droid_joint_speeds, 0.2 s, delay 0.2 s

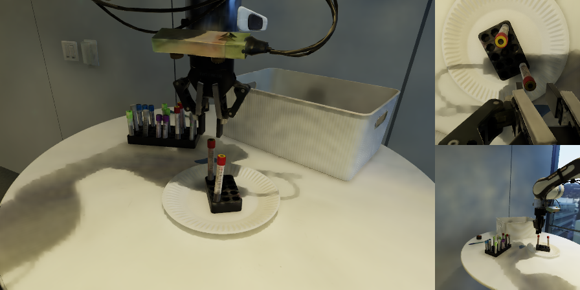R joints -1 -22 -17 -135 -8 114 -20, 407 -152 133, -1 0 -100, -10 99 0, 30. Camera -57 -355 346, 83 34 -44, 39 -92 3

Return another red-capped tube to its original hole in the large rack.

[-0.01, 0.03, -0.02, -0.08, -0.01, 0.11, -0.01, 0.66]
